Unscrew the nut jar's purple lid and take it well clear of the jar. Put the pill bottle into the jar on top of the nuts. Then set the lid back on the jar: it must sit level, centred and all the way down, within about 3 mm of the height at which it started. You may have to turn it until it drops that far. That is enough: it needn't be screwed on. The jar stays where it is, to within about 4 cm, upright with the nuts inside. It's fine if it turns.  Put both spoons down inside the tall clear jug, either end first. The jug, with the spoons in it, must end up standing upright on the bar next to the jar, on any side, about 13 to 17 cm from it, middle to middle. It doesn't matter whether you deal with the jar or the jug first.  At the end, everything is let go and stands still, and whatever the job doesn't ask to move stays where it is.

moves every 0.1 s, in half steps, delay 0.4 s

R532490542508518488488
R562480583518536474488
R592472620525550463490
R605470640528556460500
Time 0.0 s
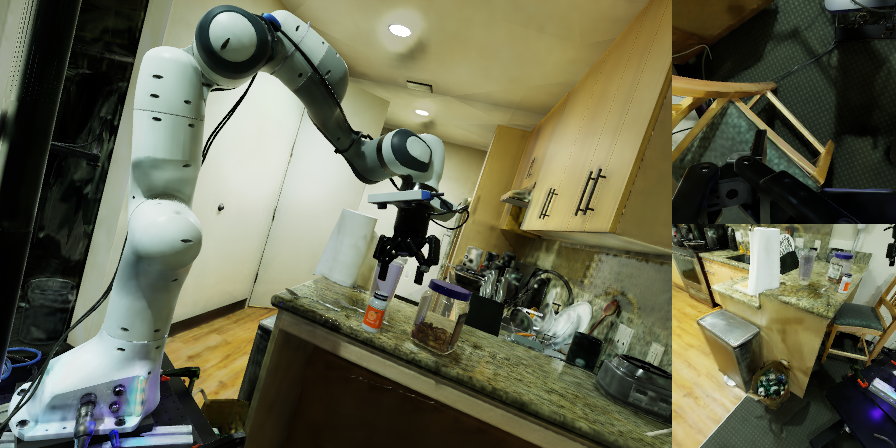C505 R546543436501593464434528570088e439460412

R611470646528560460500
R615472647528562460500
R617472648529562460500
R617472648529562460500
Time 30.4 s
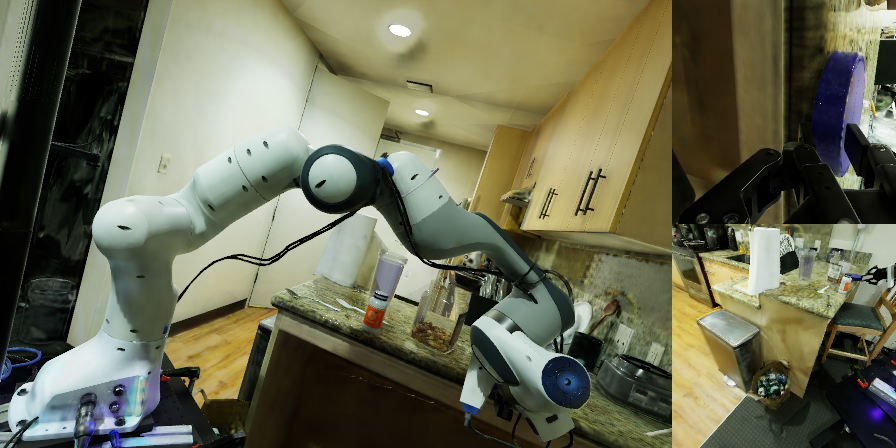C505 R623585450527544586515410541037e500499403

R504494499
R502496501
hold
hold
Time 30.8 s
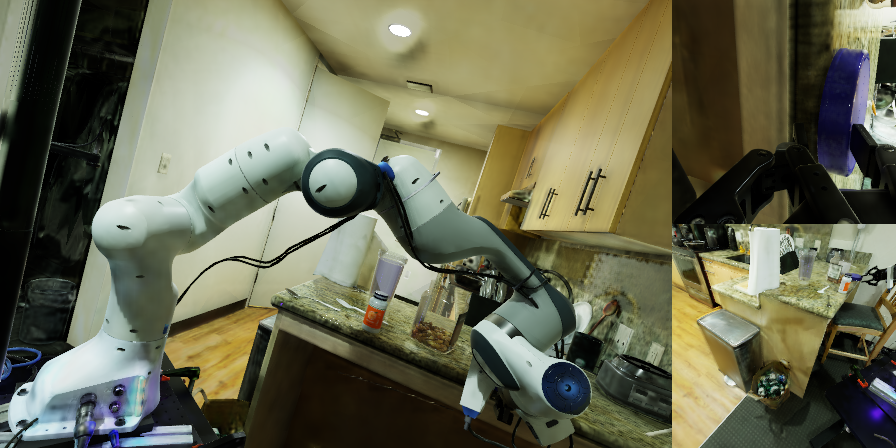C505 R624585450528543586514410540037e501500402

hold
hold
hold
R485484479499500498529
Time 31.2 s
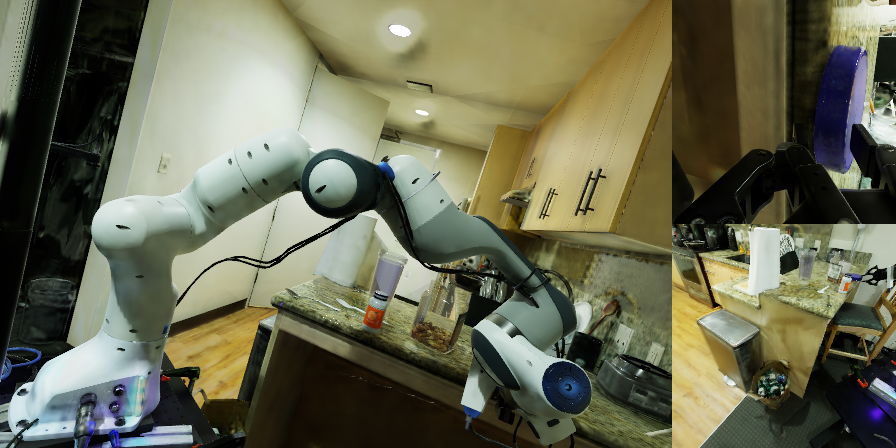C505 R624585450528543586514410540037e501500402

R470470459499500498529
R426452482489494489527
R380438515480486482518
R342432554473482476508
R321430578466480472500
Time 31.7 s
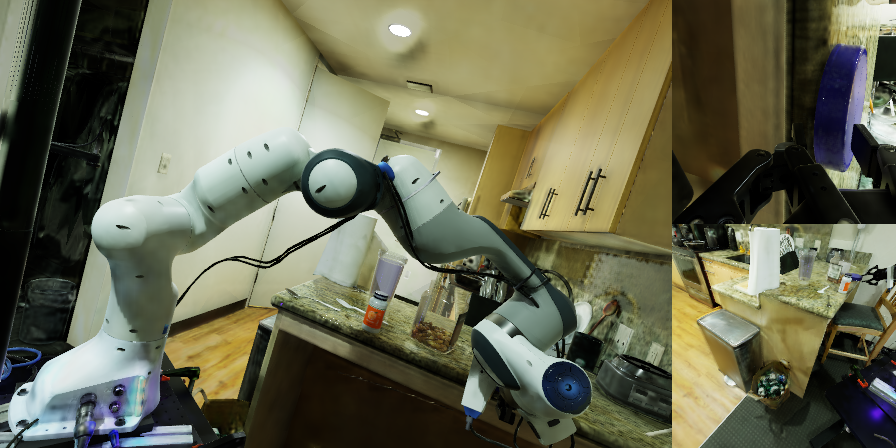C505 R625584449529542586513409540048e499498402

R310434583461478469500
R306438580456478465500
R306440572451474458500
R308442566449472453500
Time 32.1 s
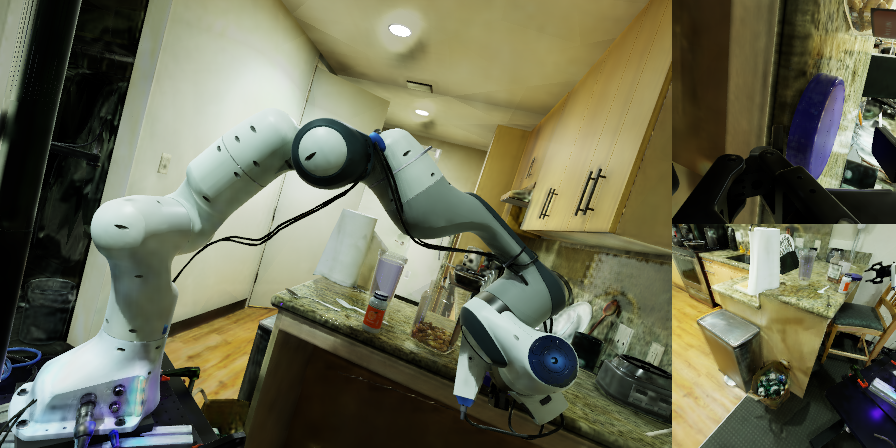C505 R612576453528546584498413548066e489486404

R311442562442468447500
R316442558439464442500
R324444554436462439500
R331444549434460438500
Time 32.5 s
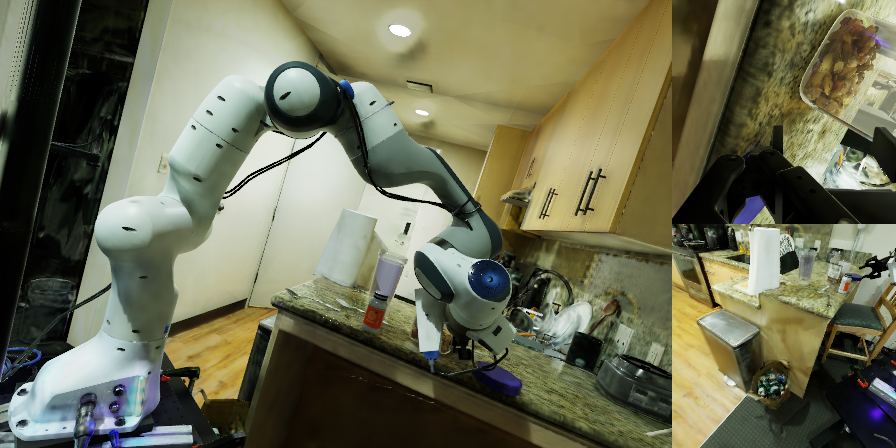C505 R589567467528558577474428564066e468470412

R338444547434460437500
R344444547434458437500
R388460523452470454500
R431474502472482472500
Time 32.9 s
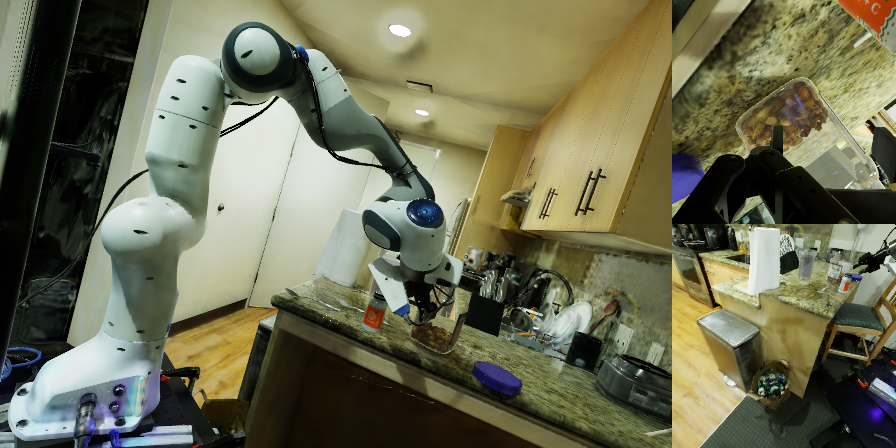C505 R566559480535569563444461573066e443462417

R470488481487494488500
R494496478493500496500
R500500485
R501498490
